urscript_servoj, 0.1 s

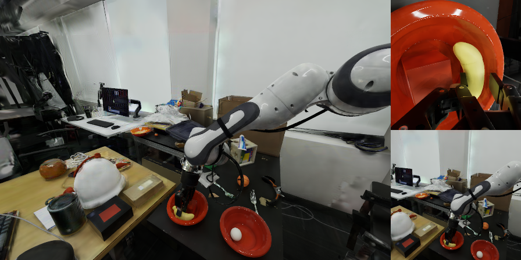R joints 5 78 19 -64 11 137 -20, 657 302 55, -15 41 -90, -31 84 44, 34. Camera 322 527 563, 70 -61 -36, -66 -76 1
servoj([0.0910, 1.3680, 0.3273, -1.1114, 0.1885, 2.3961, -0.3430])
rq_move(157)

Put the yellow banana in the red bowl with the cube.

servoj([0.0677, 1.2700, 0.3270, -1.2183, 0.1891, 2.4031, -0.3358])
